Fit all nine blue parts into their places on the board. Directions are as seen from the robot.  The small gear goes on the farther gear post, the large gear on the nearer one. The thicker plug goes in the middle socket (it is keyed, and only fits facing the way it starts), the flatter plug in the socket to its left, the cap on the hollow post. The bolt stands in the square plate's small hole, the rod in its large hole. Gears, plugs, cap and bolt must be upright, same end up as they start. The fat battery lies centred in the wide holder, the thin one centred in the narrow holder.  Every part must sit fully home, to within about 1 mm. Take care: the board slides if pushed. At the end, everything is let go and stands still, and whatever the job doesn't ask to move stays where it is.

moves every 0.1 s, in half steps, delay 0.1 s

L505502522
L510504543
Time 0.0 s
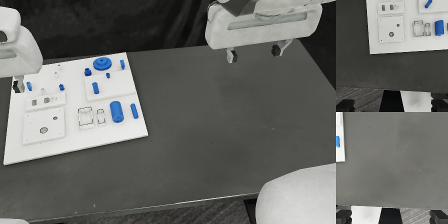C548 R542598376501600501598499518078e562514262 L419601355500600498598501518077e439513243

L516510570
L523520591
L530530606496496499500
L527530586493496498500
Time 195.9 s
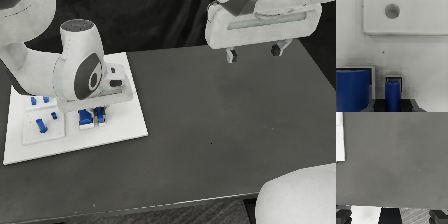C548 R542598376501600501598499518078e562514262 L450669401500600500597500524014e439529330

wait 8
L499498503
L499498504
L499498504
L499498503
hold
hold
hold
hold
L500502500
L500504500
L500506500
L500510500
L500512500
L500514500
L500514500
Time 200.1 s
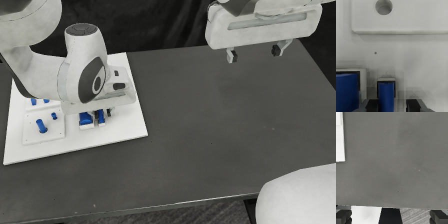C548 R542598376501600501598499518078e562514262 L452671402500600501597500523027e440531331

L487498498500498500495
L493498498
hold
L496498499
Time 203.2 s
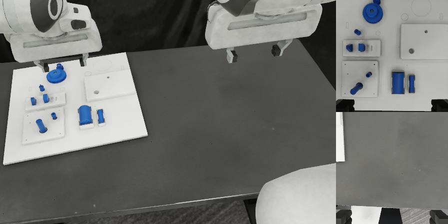C548 R542598376501600501598499518078e562514262 L434629406499600500597501525077e433514306

L507502496
L507502496
L506504494
L505504494
L505502496
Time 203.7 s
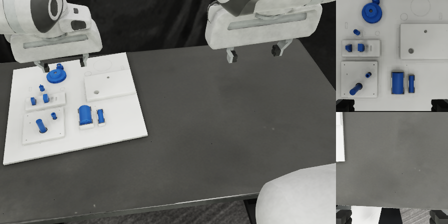C548 R542598376501600501598499518078e562514262 L434630406499600500597501524077e433514306

L503500497
hold
hold
hold
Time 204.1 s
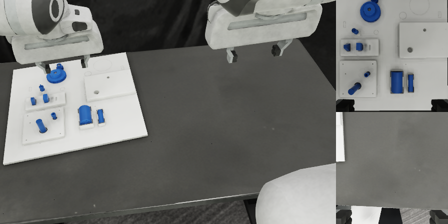C548 R542598376501600501598499518078e562514262 L435630405500600500597500524077e433514306

hold
hold
hold
hold
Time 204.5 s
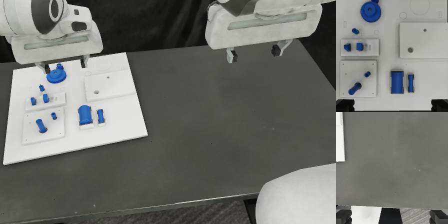C548 R542598376501600501598499518078e562514262 L435630405500600500597500524077e433514306

hold
hold
hold
hold
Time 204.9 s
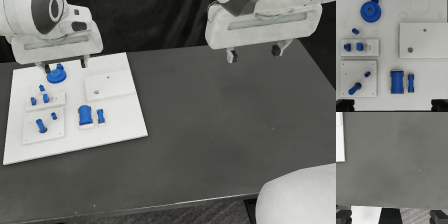C548 R542598376501600501598499518078e562514262 L435630405500600500597500524077e433514306

hold
hold
hold
hold
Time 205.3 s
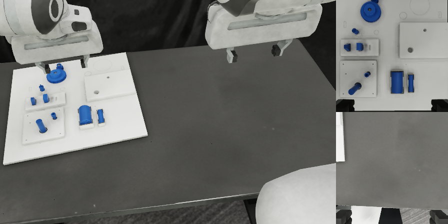C548 R542598376501600501598499518078e562514262 L435630405500600500597500524077e433514306

done
